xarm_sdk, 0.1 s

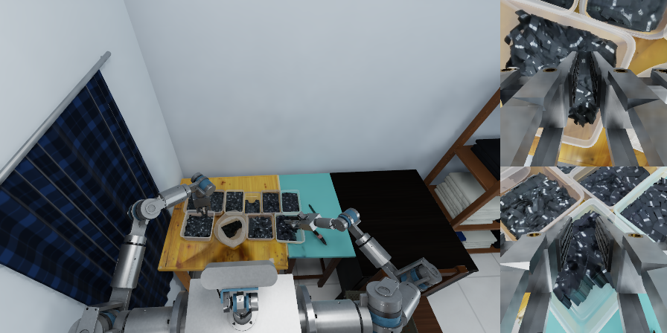R 540 -238 123, 49 46 -74, 69 -73 0, 24. L 603 219 100, 6 6 -100, 20 -98 -4, 11. Camera -129 -25 1336, 66 -1 -75, -4 -100 -1
right.set_servo_cartesian([540.0, -238.2, 123.4, 179.9, -42.7, 43.4])
right.set_gripper_position(219)
left.set_servo_cartesian([602.9, 219.3, 100.2, -177.4, -4.1, 11.3])
left.set_gripper_position(104)

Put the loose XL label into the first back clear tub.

right.set_gripper_position(229)
left.set_servo_cartesian([623.6, 233.8, 130.2, -176.5, -8.4, 10.7])
left.set_gripper_position(0)
